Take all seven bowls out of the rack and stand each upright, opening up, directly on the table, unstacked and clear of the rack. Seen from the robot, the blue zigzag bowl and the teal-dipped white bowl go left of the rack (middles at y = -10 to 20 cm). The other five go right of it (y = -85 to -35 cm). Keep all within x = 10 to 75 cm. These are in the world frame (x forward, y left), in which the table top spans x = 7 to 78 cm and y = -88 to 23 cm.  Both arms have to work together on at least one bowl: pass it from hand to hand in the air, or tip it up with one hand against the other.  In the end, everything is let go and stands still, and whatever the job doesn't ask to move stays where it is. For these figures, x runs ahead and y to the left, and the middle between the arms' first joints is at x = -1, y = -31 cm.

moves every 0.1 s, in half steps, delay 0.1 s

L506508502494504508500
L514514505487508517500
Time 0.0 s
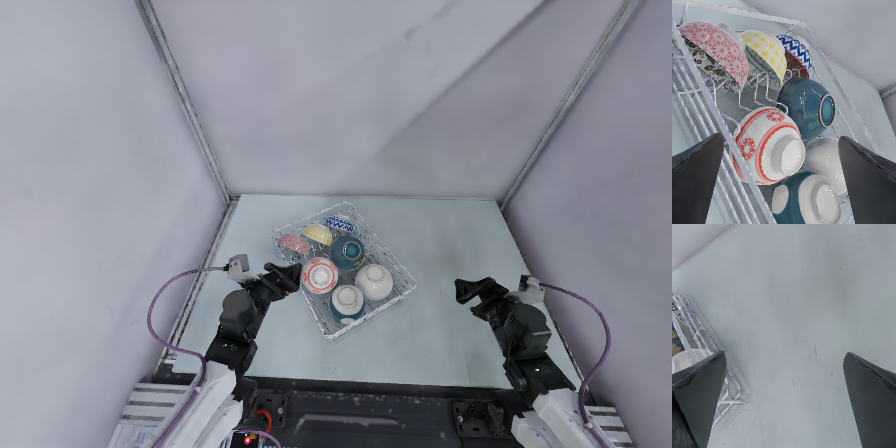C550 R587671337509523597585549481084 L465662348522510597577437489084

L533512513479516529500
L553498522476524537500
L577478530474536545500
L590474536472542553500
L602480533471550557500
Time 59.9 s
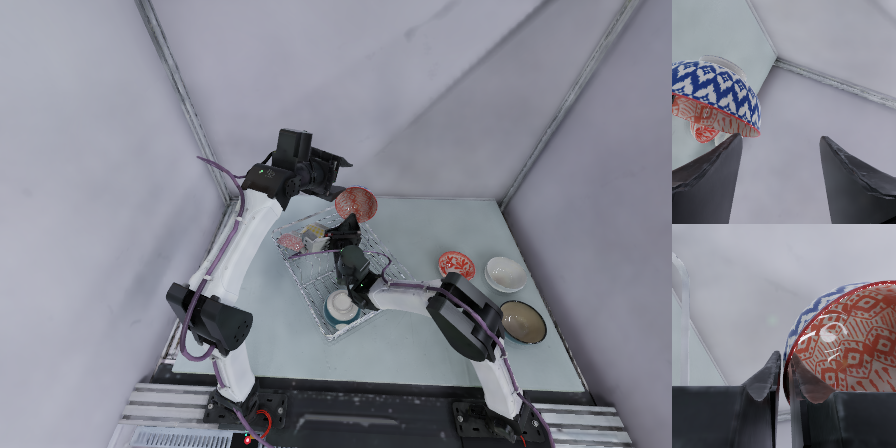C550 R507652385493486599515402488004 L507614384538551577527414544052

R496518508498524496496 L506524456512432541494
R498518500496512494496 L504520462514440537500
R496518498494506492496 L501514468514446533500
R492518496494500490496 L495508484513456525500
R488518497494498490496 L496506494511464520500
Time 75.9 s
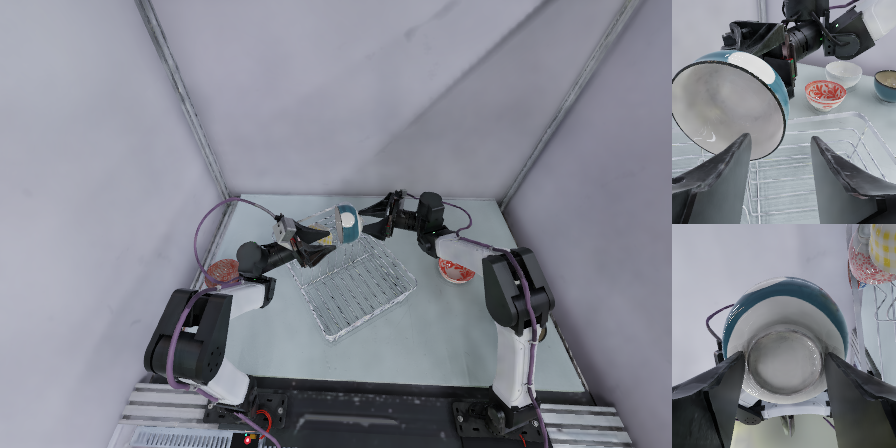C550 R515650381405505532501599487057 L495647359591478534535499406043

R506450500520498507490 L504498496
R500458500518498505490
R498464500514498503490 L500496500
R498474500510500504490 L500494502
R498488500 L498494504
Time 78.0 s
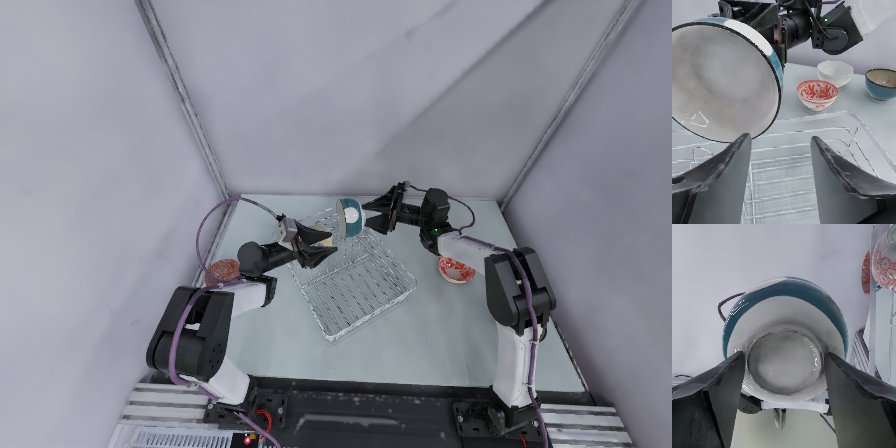C550 R516645381405499531498600496057 L496647358592478532532499405043

hold
hold
hold
L510502510498498502500
L521504517494496504500
L541498524496498504492
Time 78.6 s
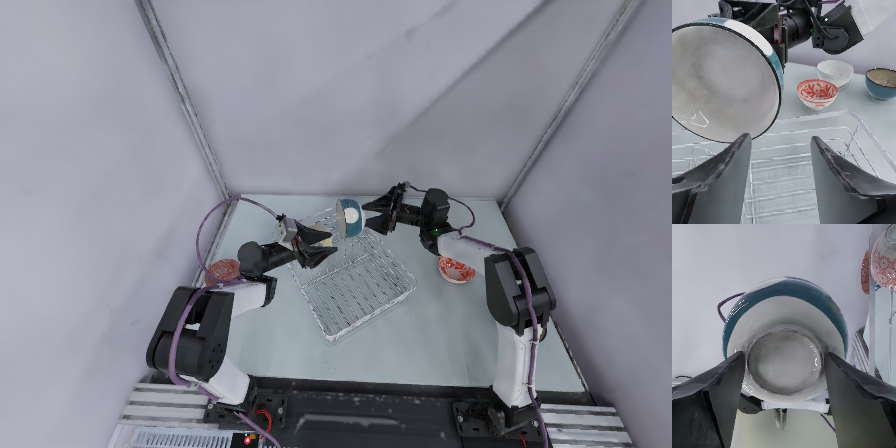C550 R516645381405499531498600495057 L496648359592479532533498406043

L561486527498502504492
L569478529502504504494
L571482531502504504500
L555498527
L543510524
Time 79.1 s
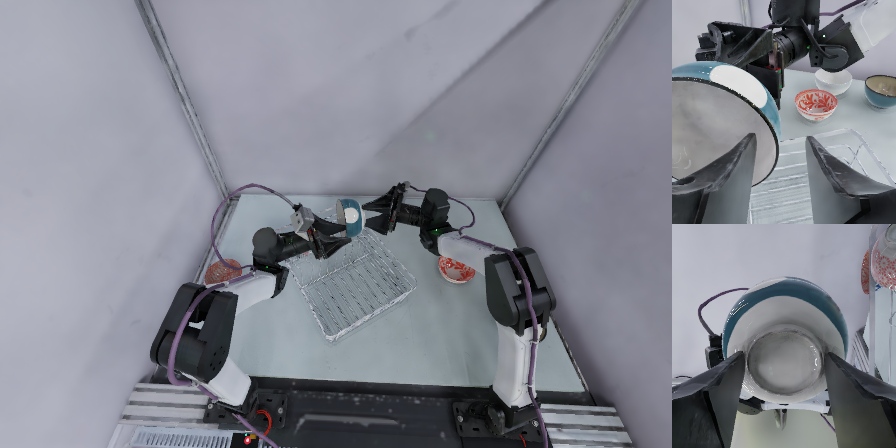C550 R516645381405499531498600496057 L508642362594480528529501404035

L525514517496498502480
L515512515498498502480
L511510512498498500470
L510508510498500500484
L510506508500500500491
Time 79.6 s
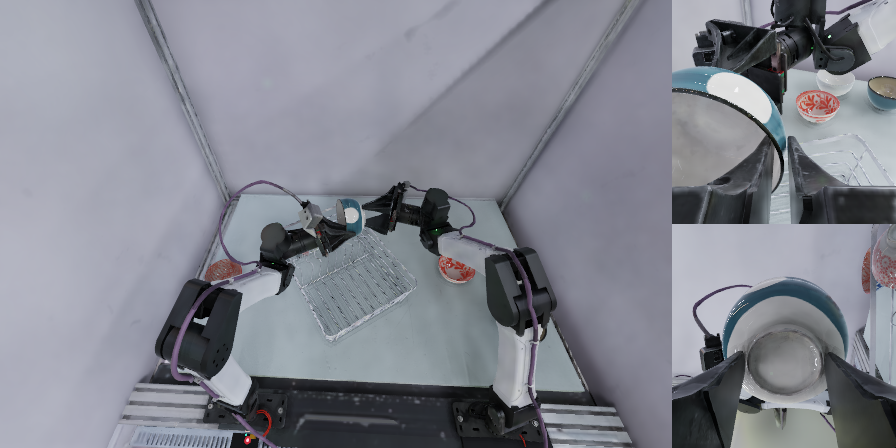C550 R516645380405499531498600496056 L509643363594481530530498405005

L510504508
R500502500498500500526 L508504508
R500502500500500500526 L506504506
R498500496500498498523 L504504502
R496506496502496498500 L502490496506502500496
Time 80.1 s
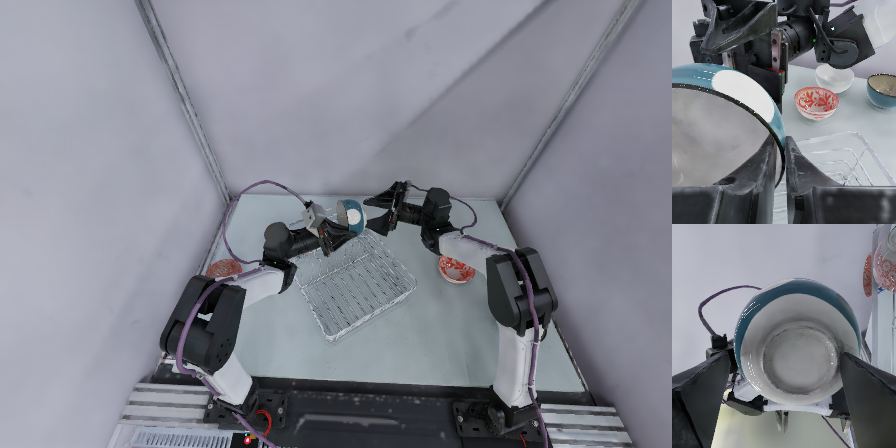C550 R517644381405499533497600495081 L511645364594482530530497405005

R508506494512496495500 L490492494502500500496
R520508493520496493500 L480496493498500502496
R540510492543498488488 L457506490488494505496
R556512489563500481488 L437514483480490507496
R576508490595506474482 L411522474470480511496
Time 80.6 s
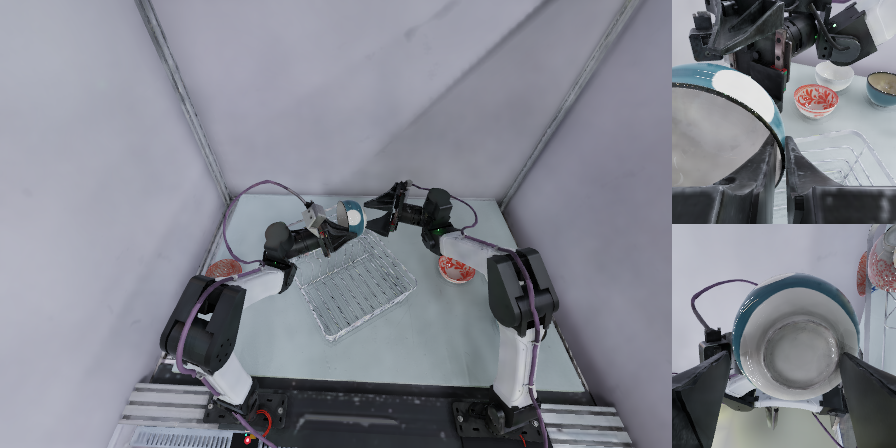C550 R519646380405499531501600505070 L509646364594485532531494405005

R586504492621512468490 L394526469463474514496
R580508488638514460485 L398520461463470514496
R571514487648514453491 L402520456461466516496
R566514489648516451487 L406528456457464516496
R564512491646516451493 L406540456451464518496
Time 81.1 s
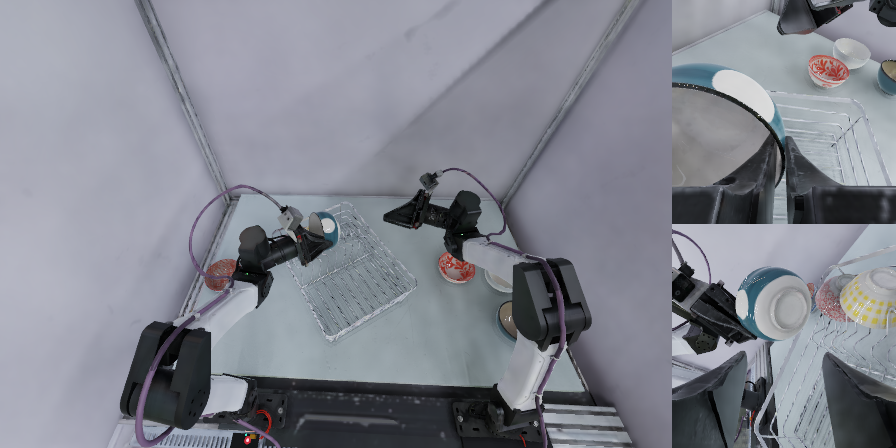C550 R533644376407493536522569569051 L491648358586502551550477416005

R560512497628516456495 L404548456447462518496
R554514501610516459500 L404554452445462519496
R540516504583512468500 L402548451443462519496
R530520505559510475500 L400536449445460521496
R520522509535506484500 L391524447447458520496
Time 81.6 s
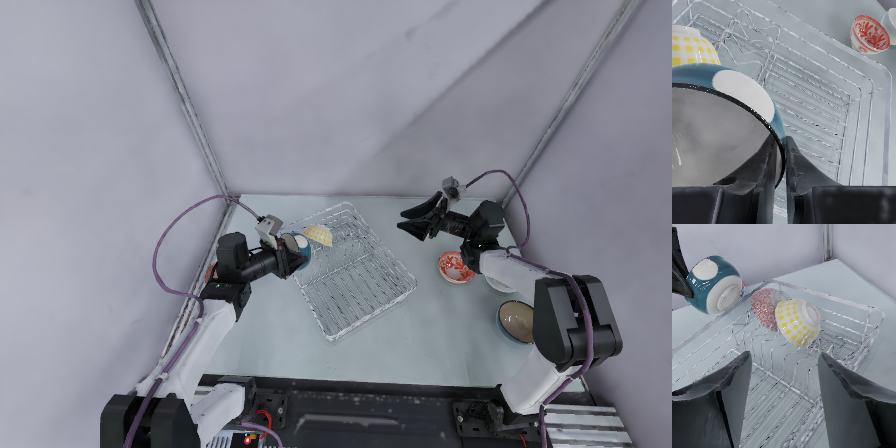C550 R542642373408489537536510593047 L473657351568532566573461444005

R515524511520504491500 L387522443445456523496
R511526512508504494500 L379526436439452523496
R511526512502502496500 L373528432433448523496
R508530510 L365530428429442525496
R508530510 L358536426425438525496
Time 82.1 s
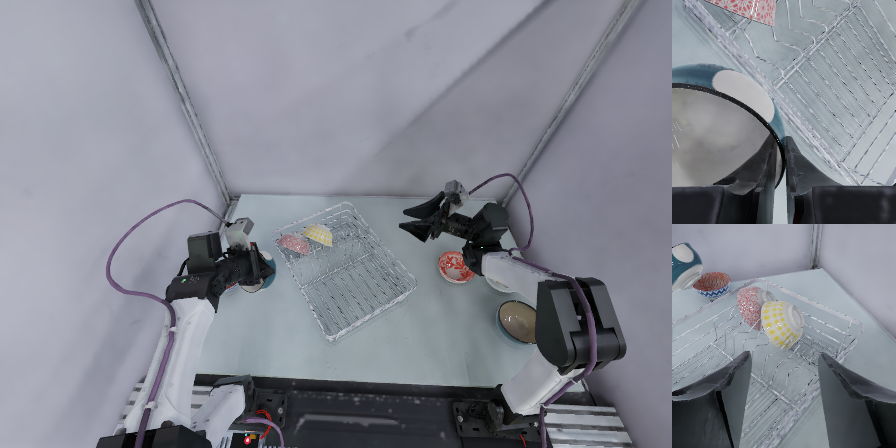C550 R543642373408488537537500593047 L450659344537564567592462486005

R508528510 L355538431425436525496
R504526508 L355538437427434523496
R502524508 L370552450437438521496
R500520506 L388566459445440521496
R498514504 L422594468455450514496
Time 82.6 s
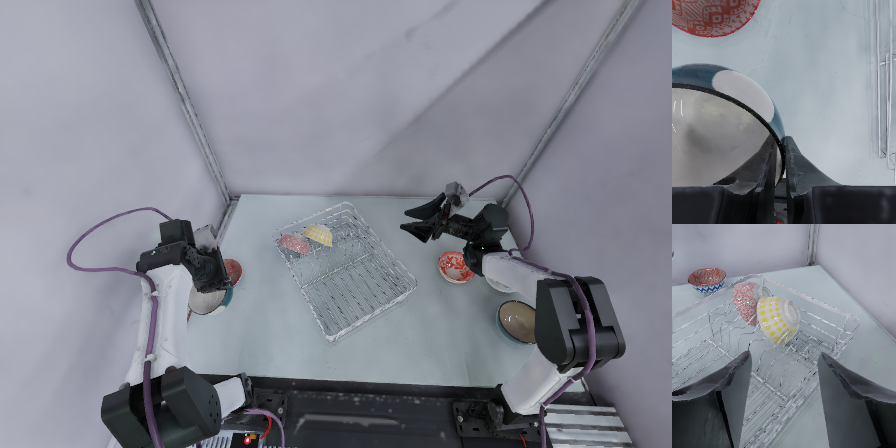C550 R544645374408489538538500593047 L423668337502591541593483534005

R500504502 L447610476463456512496
L473628477470466505496
L489636476476472503496
L497612480484478501496
L499588486492484500496
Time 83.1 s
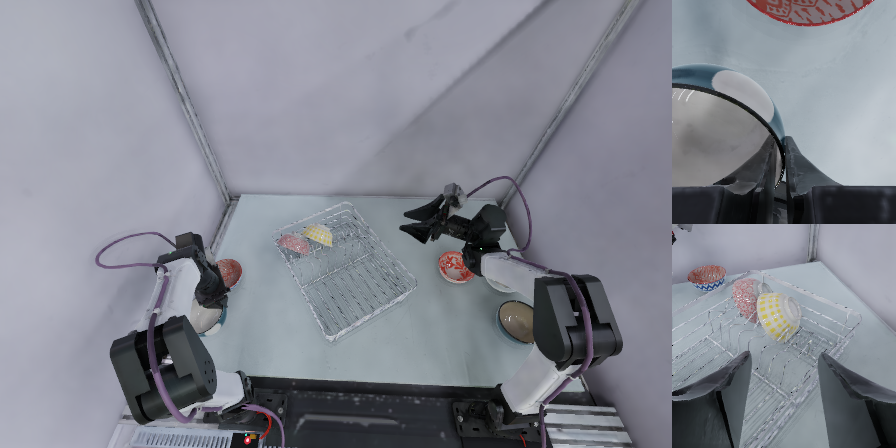C550 R544645374408490538538501593047 L418692333492598518586498551005

L502556494498488500496
L504538494500490498496
L506522492498492498496
L508516490498492496496
L509512486496492496496
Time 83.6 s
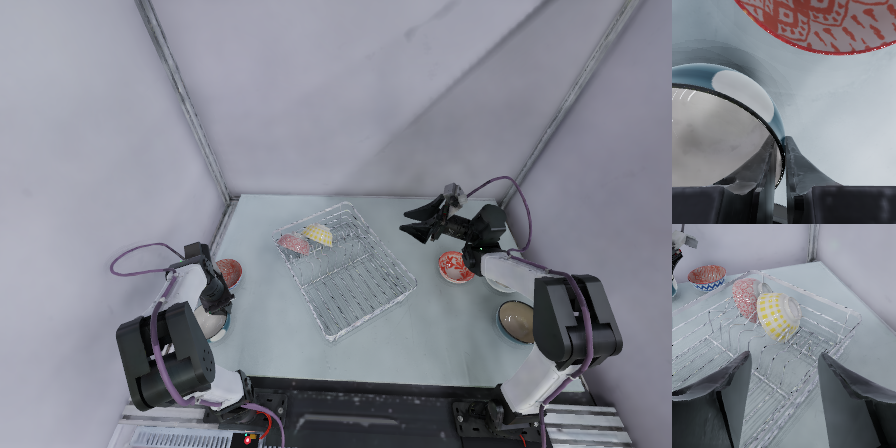C550 R544645374408490538538501593047 L417697334490598519585499553005

L511512483496494494496
L511512479494494494496
L511512479494494494496
L511512479494494494496
L511512479494496494496
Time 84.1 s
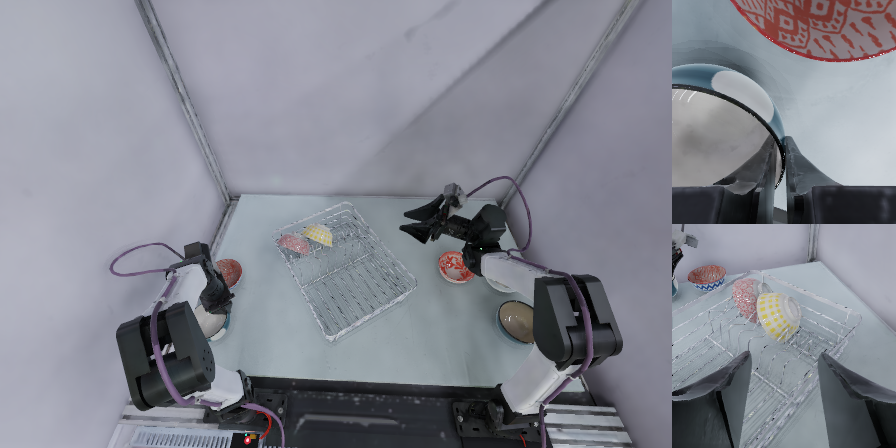C550 R544645374408490538538501593047 L417697335489597520584498554005

L511510479494496494496
L511510479492498494496
L511510481492498494496
L511510479492498494496
L507506488494500496528
L504502496498502498528
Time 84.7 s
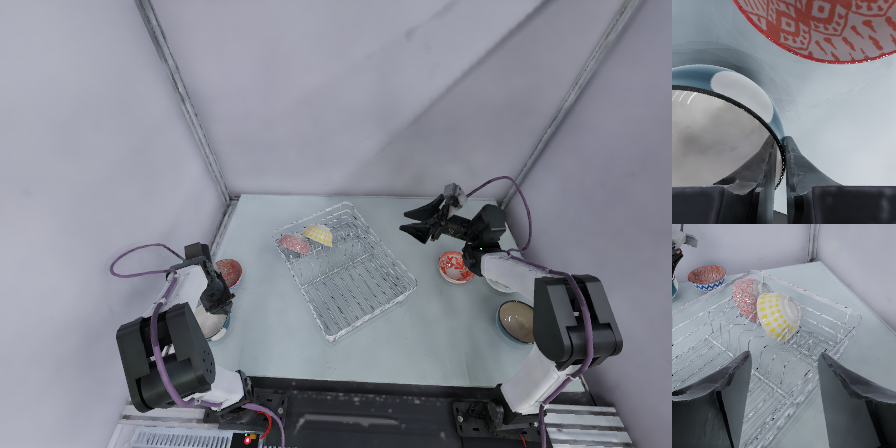C550 R544645374408490538538501593047 L417698334489597520584498555007

L504500494496502498524
L502494500498502498500
L504482494496502498500
L505468488494502498500
L504436494498504500507
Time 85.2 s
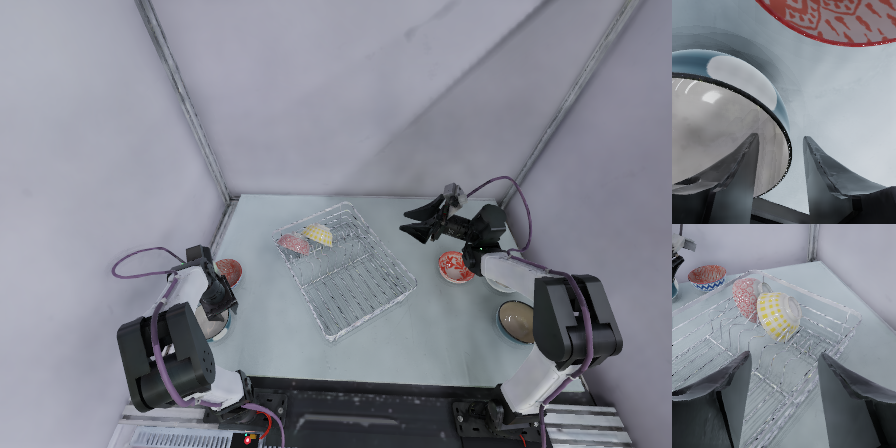C550 R544645374408490538538501593047 L419698330491599513584500555032

L500406506504504504507
L498374546514512509512
L501362572521520515507
L515376601521530519511
L526396619519538521507
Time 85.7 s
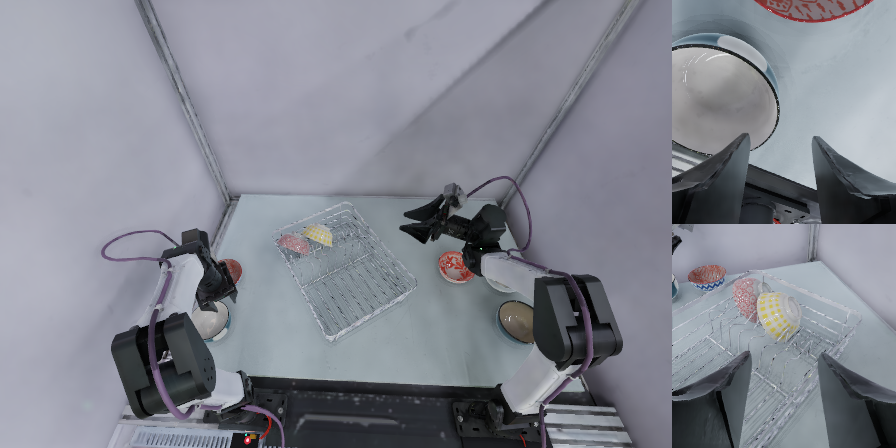C550 R544645374408490538538501593047 L420680338488597522587500549046

L542424632515544521511
L551438644517546521507
L565444645521548523511
L575442645525548523507
L589440642527546523510
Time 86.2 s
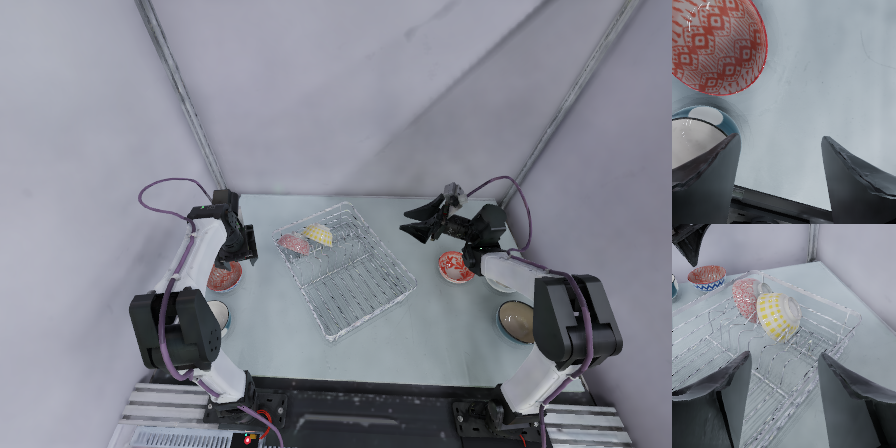C550 R544645374408490538538501593047 L433671362486593533597507522063

L599440642531546521506
L610442635533544518510
L620446627533542518506
L629448614533542516510
L637448606535540514506
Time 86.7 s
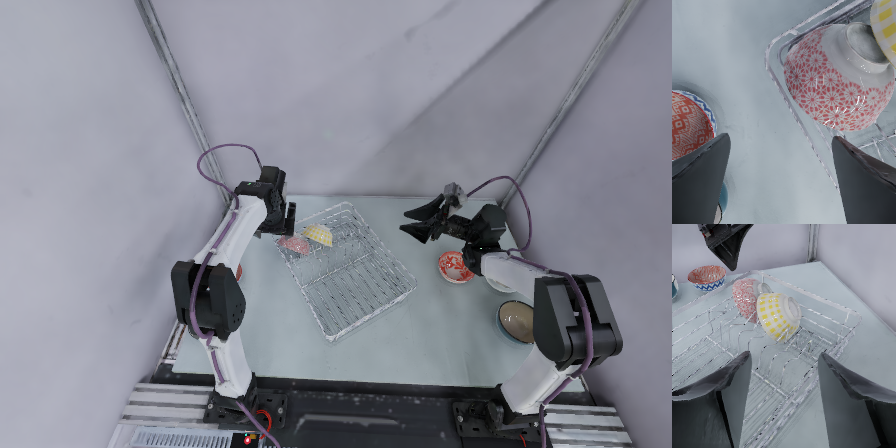C550 R544645374408490538538501593047 L456666383489587547599515495076

L640456588531540513508
L642460576529538513500
L625478564521532511500
L611494555513528511500
L574510547504520510500
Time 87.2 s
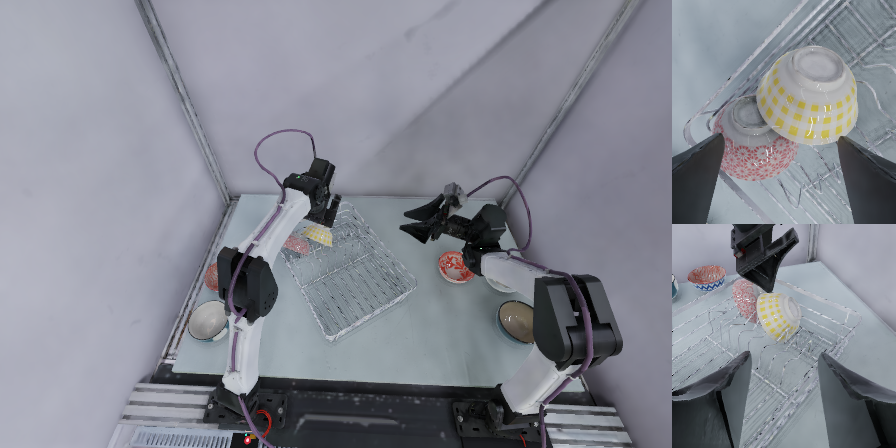C550 R544645374408490538538501593047 L484666395496582558594522474083

L546518538498514510500
L519514527498508508500
L507504524500506506500
L503490516504504504500
L501478514508504502500
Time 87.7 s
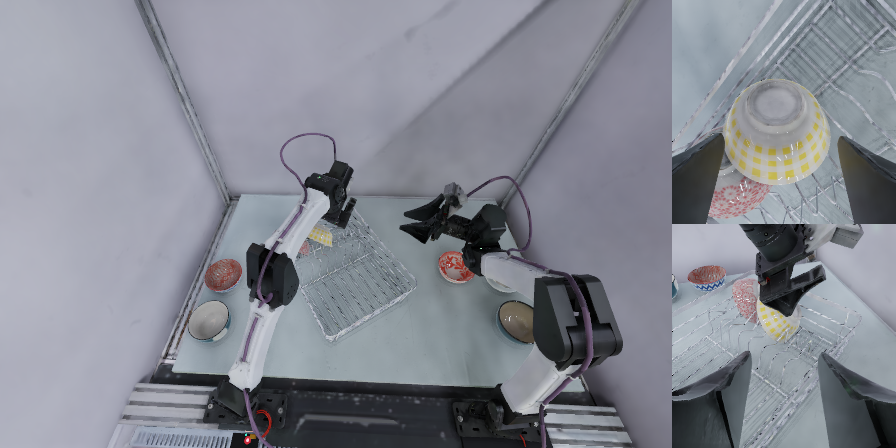C550 R544645374408490538538501593047 L490673399495584553592525469083

L501474514508504502500
L501472514508504502500
L501472514508504502500
L501476514510504502500
L500482510508502502500
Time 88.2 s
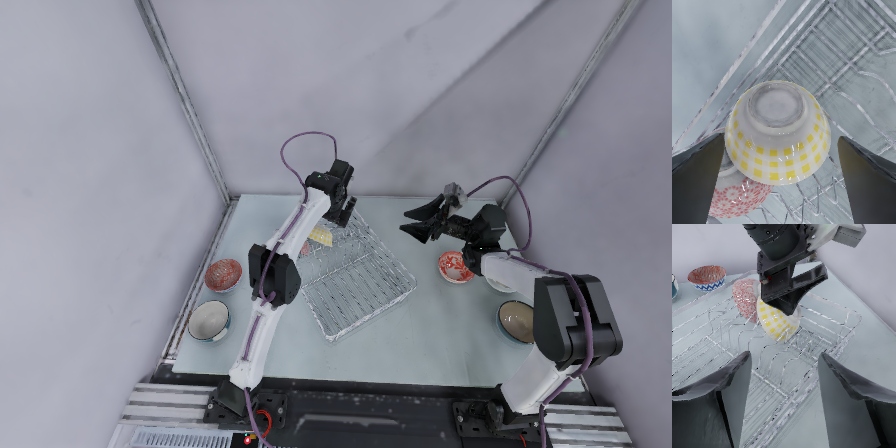C550 R544645374408490538538501593047 L490672400495584554591525468083

L500488508506502500500
L502486508
L504488506
L504488504
L502490504
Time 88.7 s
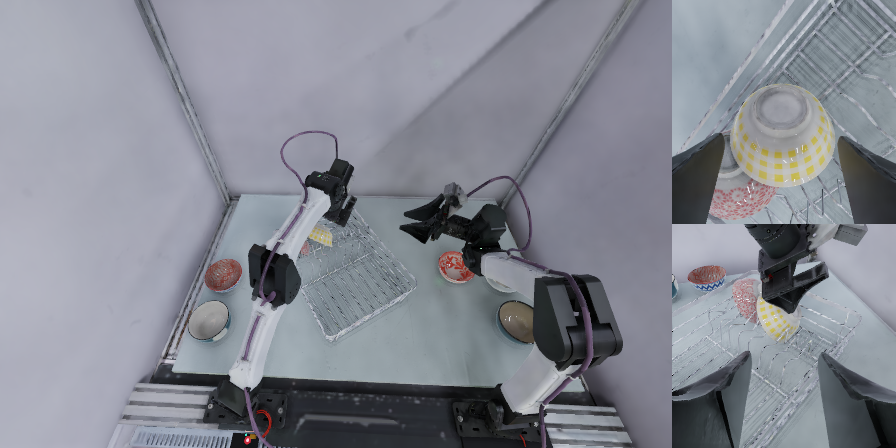C550 R544645374408490538538501593047 L490671401495583556591527468083

L502490500
L502492498
L500492498
L500492496
L500494496
L500494496
L500494498
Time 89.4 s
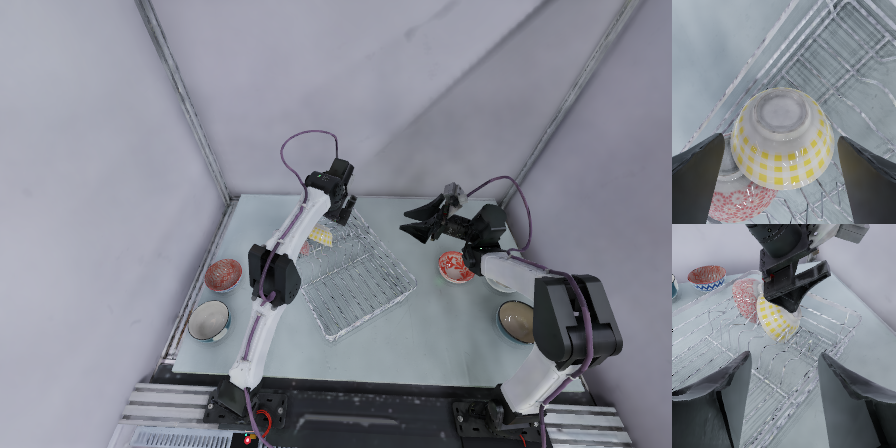C550 R544645374408490538538501593047 L490671401496582556591527468083

L502494500
hold
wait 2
L502498506502500498500
L504500510506500498500
L503508514506500498492
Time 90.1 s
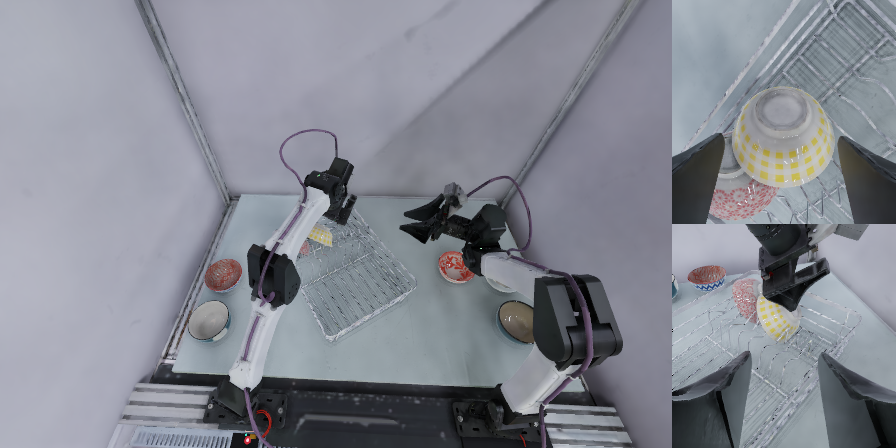C550 R544645374408490538538501593047 L490670401496582557591527468083

L501518516506502496492
L495530516506502498489
L491540516504502498495
L487544519504500498495
L485544523
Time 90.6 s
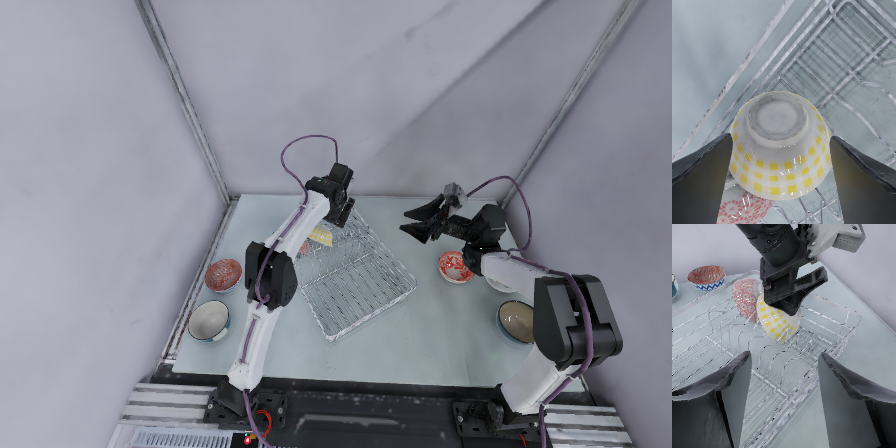C550 R544645374408490538538501593047 L490676402496582558591527468071

L483544521
L481542521502500498500
L481532523
L485524523
L487526517
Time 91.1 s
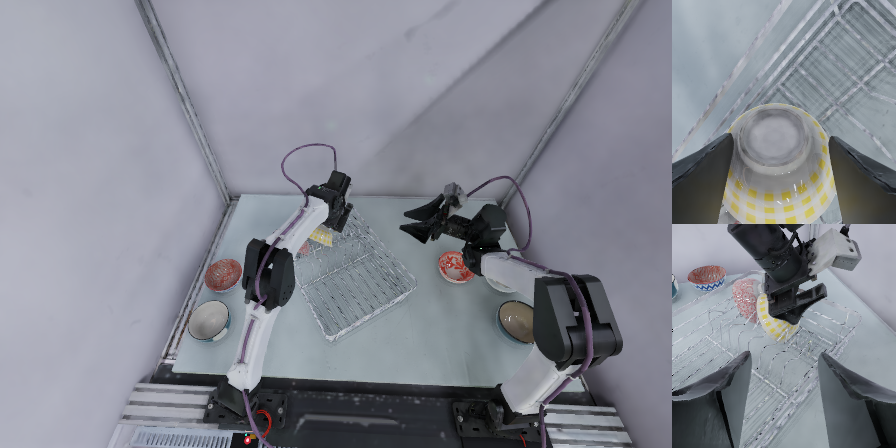C550 R544645374408490538538501593047 L489682404496581559591527469070

L486528511
L488528507496500500495
L488524505496500500495
L488522505
L488522505
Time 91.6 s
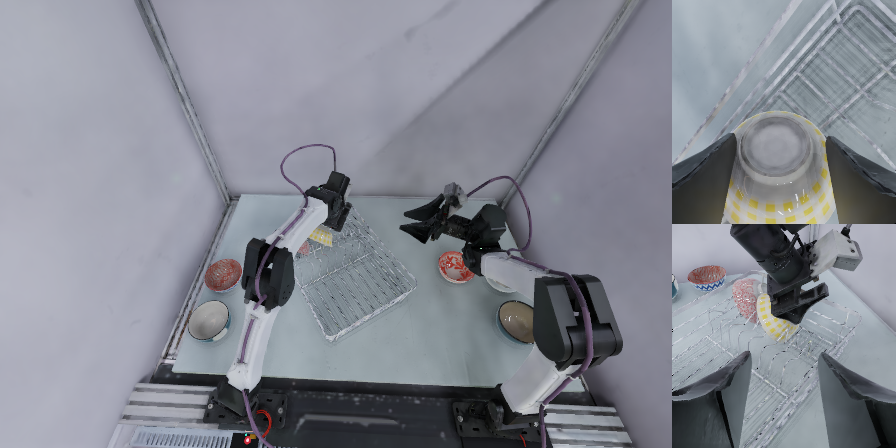C550 R544645374408490538538501593047 L489683404497580559591527469065

L488522505
L488522505
L490522502
L496520500
L502516498496502500492
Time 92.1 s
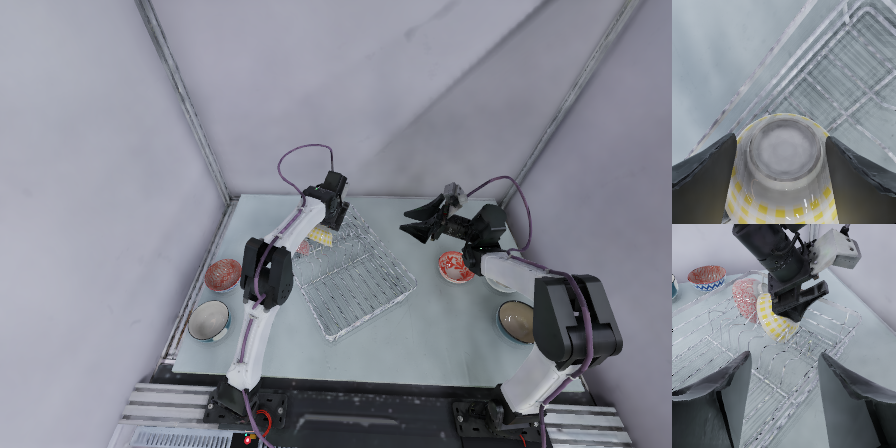C550 R544645374408490538538501593047 L486683405497580559591527469064

L504514500498502500492
L504514500498500500491
L502512500
L502508500498500502494
L500506500
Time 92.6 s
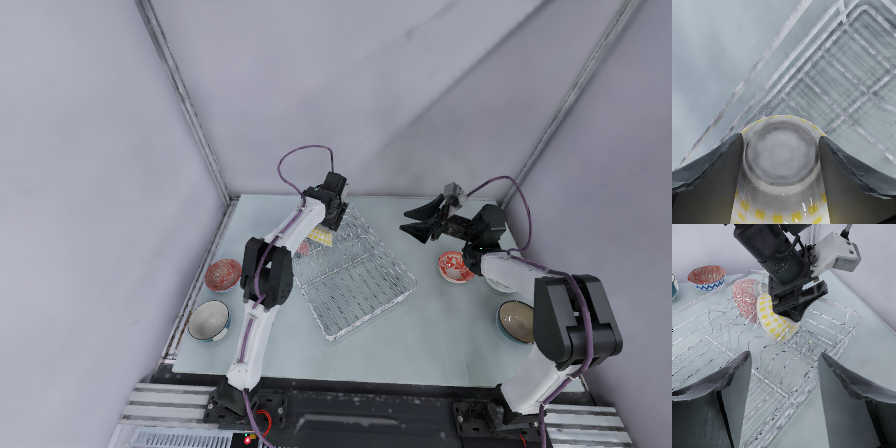C550 R544645374408490538538501593047 L487684405498581559591526468055

L500504500498500502493
L500504500498498502493
L500506500498498502483
L498506498
L496502496496498502490
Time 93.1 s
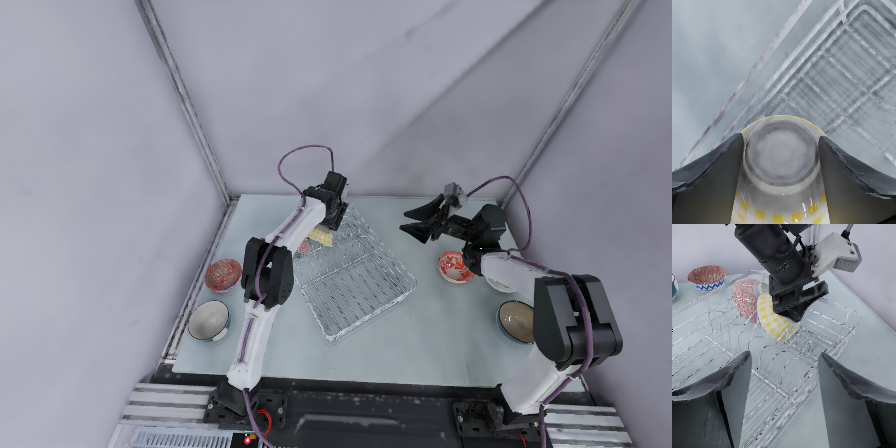C550 R544645374408490538538501593047 L487684405498581558591526468055

L494498494
L496474494498498502490
L498452494502498502490
L502410498510498496490
L502368500520496491490
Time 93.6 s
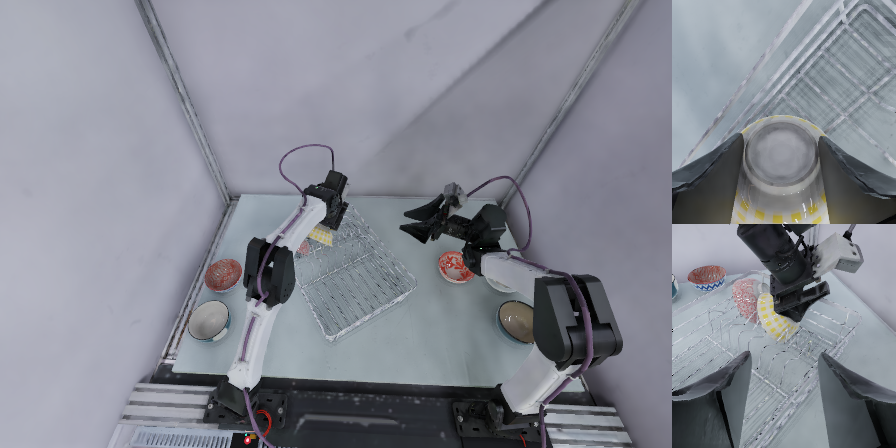C550 R544645374408490538538501593047 L487684405497583556591526467054

L516326503533492474490
L526300505542490460490
L548304500543482436490
L568298497544478414490
L590320496537472388490
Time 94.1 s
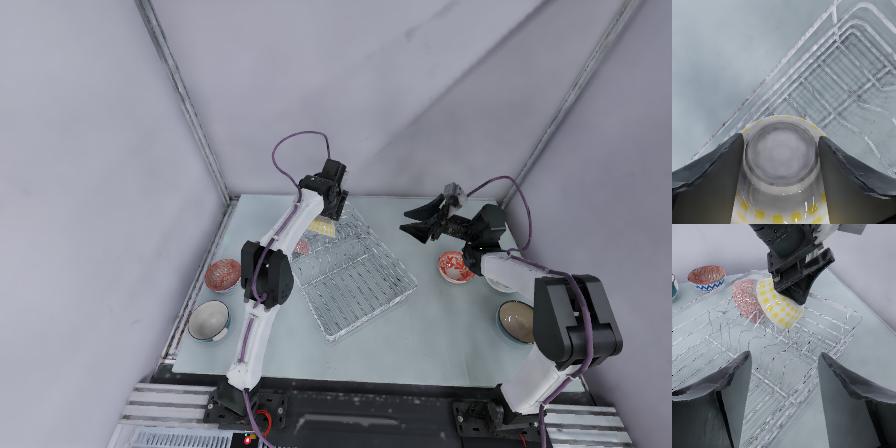C550 R544645374408490538538501593047 L490668406504576565596515477054

L610350495526472369490
L613378485511474357490
L615386479501476352490
L604370465491480348490
L594344458489484346490
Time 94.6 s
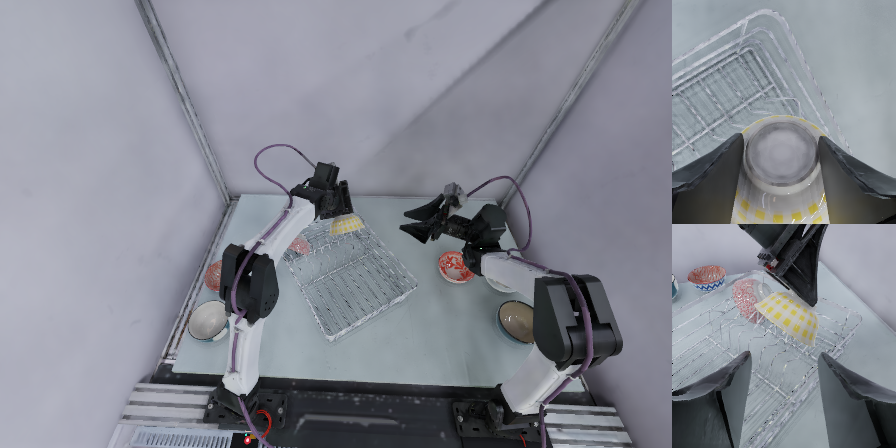C550 R544645374408490538538501593047 L508665400540564565583444504055

L579334436481490351490
L566330421479496357490
L550336420480502375490
L536344420485506391490
L523354437494508416490
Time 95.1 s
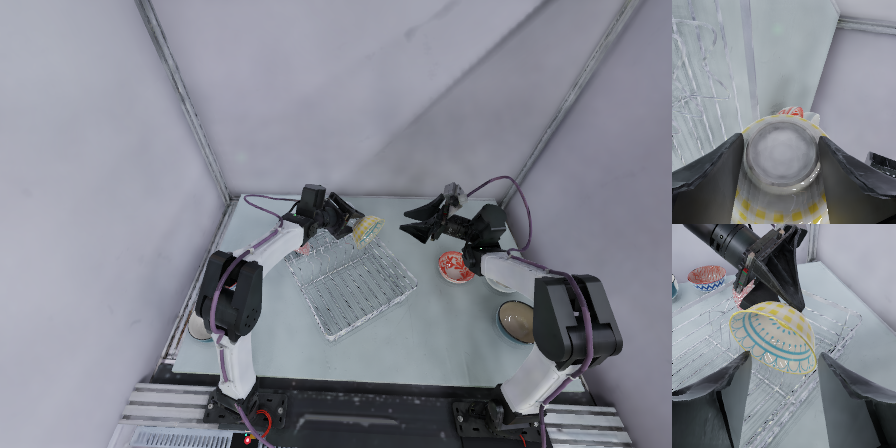C550 R544645374408490538538501593047 L516661387568546557533411532054

L514368447501510434490
L508372466510510453490
L505380476516508465490
L503386480521508473490
L501392480523506477490
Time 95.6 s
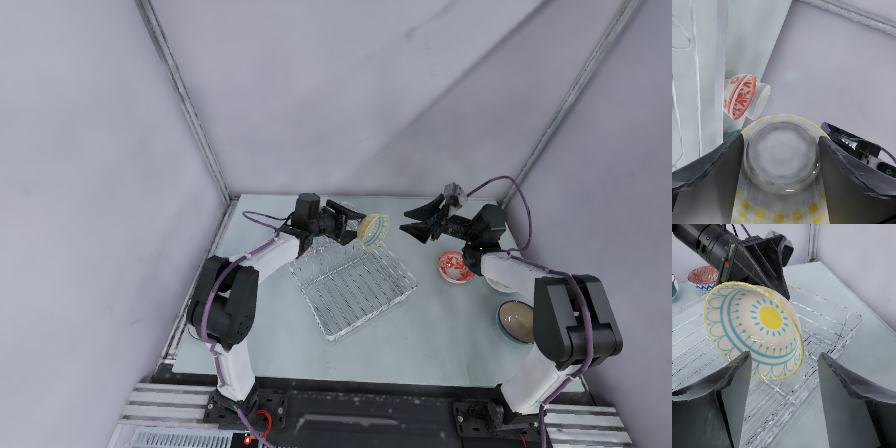C550 R544645374408490538538501593047 L517658384575538554518409539054

L501396480523508481490
L499400480523508481490
L499404484521506483490
L499424488517504487490
L500456492512502493490
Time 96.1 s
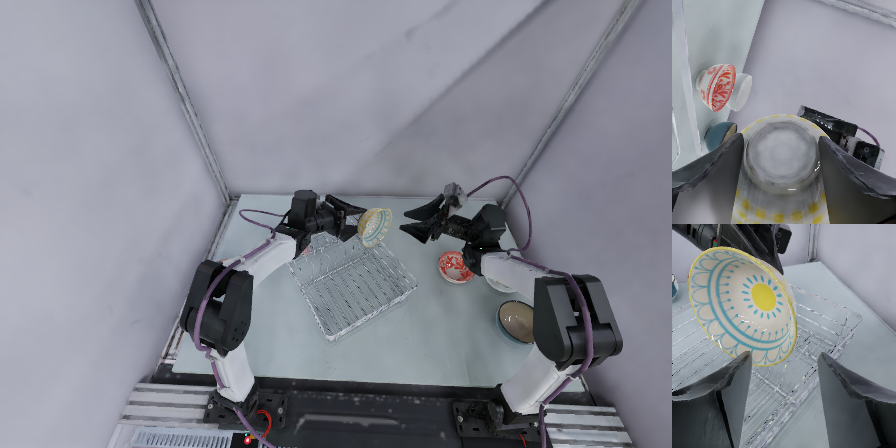C550 R544645374408490538538501593047 L517646382579527555512405530054

L500490498
L500512504
L500520504494498504490
L500520504496498504490
L500520504496498504490
L500518504496498504490
L498518504496498504490
L500518504496498504490
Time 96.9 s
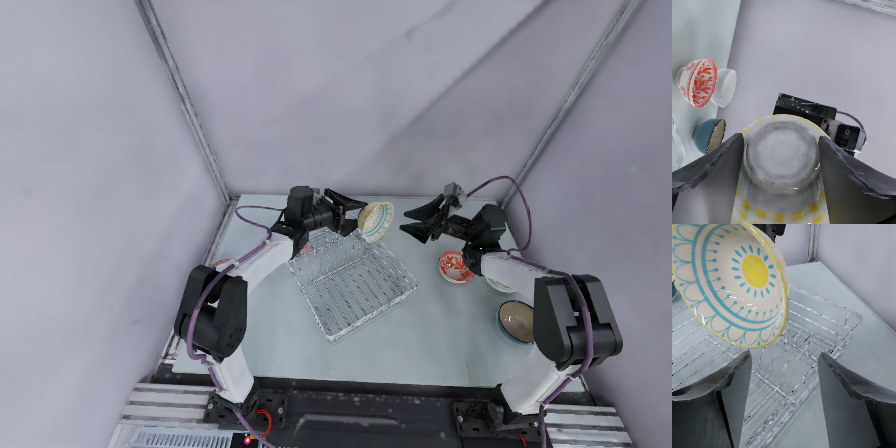C550 R544645374408490538538501593047 L517643381580524555510404527054

L500516504
L500514506
L500510504
L500506502
hold
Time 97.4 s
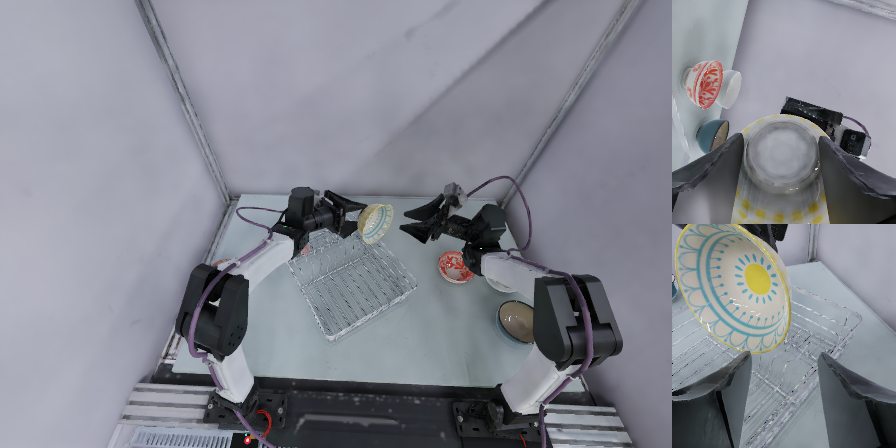C550 R544645374408490538538501593047 L517645382579527555511405529054

L500496500
L500496500
L500496500
R490500506500504500495 L500496500
R483498515500506500495 L502496500
R463496522500508500489 L502496500
R445492531502508500492 L500496500
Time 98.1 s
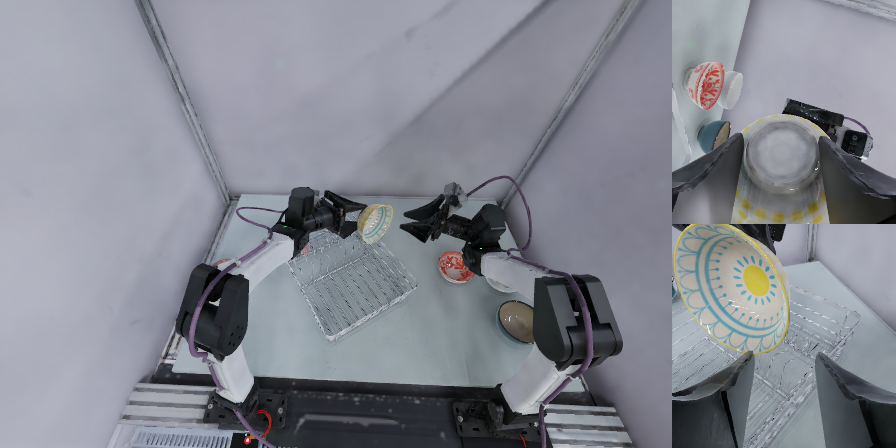C550 R543644375409489539539502592041 L517645382579527555512405529054

R431492531502504500495 L500496500
R429500531 L500496500
R449508528500504500500 L502496500
R465510524 L500496500
R481512519500506498480 L500496500
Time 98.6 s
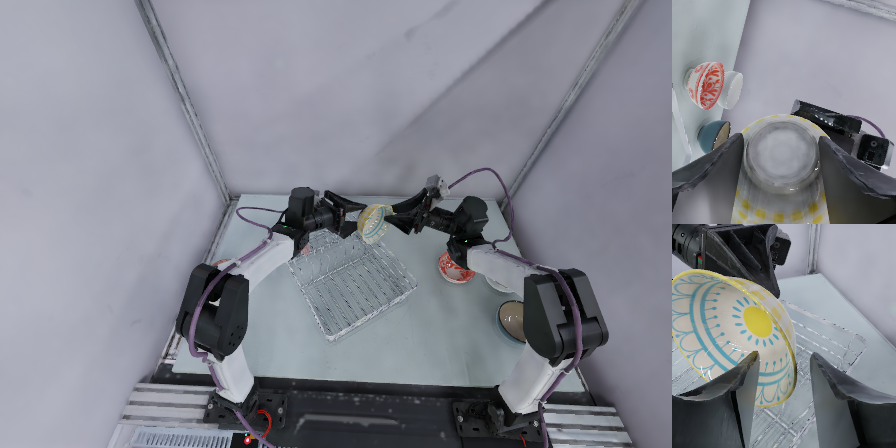C550 R532642379408488538538501592035 L517645382579527555512405529054

R489510515502504498480 L500496500
R490508510502504498470 L500496500
R492508508502502498483 L500496500
R490510508502502498491
R490510504500500498495
